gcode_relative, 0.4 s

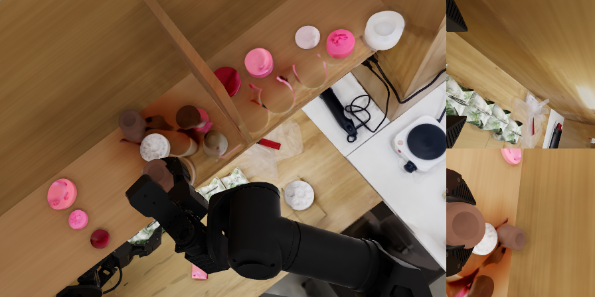R 438 170 521, 46 66 -59, 81 -58 -1, 52. L 375 333 129, 78 -24 -57, -29 -96 0, 108. Camera 319 -164 1309, 22 24 -94, 16 -96 -21

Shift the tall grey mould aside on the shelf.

T1 G91 G1 X-1.7 Y0.6 Z-0.7 A-0.1 B0.1 C0.1 S33.3
